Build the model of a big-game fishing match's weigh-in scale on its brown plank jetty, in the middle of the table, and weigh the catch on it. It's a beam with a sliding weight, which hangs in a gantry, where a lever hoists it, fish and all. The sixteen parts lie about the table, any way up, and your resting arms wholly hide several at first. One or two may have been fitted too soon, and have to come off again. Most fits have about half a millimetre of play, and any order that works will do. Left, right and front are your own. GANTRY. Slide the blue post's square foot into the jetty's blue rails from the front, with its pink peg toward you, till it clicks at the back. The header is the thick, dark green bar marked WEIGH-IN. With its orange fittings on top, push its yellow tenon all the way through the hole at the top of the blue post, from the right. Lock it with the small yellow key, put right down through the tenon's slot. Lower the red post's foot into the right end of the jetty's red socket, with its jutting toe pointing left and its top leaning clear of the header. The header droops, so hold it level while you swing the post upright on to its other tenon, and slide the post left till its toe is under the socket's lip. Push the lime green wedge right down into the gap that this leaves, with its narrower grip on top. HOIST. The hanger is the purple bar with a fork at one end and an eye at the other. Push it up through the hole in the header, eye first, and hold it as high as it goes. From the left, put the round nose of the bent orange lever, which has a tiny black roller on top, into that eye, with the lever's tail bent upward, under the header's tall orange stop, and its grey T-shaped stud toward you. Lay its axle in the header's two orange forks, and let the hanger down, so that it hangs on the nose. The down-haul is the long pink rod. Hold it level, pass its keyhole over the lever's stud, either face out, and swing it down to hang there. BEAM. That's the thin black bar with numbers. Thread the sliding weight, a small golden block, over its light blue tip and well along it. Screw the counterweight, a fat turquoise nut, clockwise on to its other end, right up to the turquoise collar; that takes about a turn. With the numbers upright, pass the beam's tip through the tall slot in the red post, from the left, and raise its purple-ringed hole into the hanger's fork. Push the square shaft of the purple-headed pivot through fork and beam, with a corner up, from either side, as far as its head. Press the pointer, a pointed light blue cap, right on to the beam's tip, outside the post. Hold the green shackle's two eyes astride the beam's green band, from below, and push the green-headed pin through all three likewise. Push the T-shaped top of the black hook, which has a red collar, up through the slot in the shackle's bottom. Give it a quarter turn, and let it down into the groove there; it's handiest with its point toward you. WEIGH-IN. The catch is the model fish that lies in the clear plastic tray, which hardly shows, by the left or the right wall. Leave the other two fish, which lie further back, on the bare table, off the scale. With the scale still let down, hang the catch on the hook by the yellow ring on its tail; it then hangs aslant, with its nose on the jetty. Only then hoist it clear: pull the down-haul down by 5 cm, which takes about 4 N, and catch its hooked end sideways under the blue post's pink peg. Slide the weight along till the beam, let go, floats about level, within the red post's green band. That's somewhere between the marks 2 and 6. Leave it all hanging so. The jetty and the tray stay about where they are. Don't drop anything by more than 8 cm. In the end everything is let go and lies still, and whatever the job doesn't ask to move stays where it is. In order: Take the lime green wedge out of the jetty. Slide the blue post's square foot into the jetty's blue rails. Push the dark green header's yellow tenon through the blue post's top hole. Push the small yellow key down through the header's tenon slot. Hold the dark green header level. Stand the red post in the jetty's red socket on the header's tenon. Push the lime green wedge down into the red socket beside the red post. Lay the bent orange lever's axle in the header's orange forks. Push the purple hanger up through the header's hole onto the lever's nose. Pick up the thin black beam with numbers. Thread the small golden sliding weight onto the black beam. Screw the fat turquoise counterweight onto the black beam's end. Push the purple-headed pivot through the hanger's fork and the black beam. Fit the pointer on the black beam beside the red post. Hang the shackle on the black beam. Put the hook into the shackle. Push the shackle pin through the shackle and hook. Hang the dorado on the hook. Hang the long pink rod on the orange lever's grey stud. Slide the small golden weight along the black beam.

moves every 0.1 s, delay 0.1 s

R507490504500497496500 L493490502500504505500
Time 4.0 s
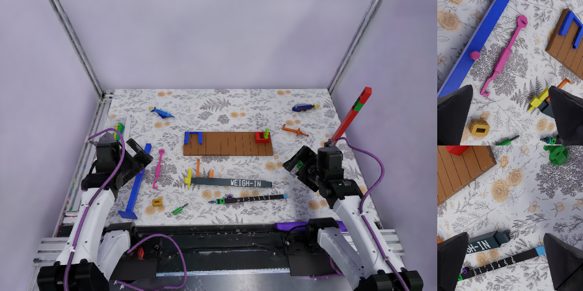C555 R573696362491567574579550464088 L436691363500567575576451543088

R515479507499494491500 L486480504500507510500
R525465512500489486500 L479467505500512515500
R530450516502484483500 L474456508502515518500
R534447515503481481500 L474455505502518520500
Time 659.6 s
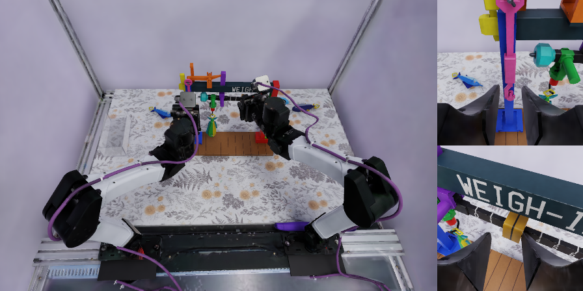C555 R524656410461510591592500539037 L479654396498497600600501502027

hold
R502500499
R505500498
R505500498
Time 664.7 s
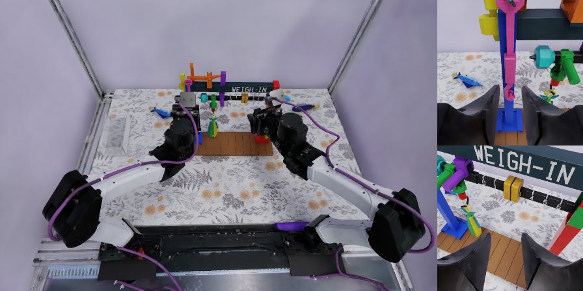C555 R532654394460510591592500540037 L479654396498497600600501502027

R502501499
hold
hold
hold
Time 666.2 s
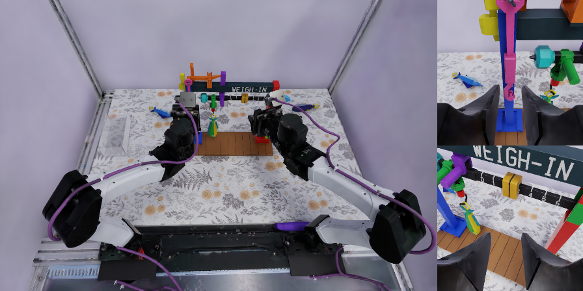C555 R532655393461510591592500539037 L479654396498497600600501502027

done
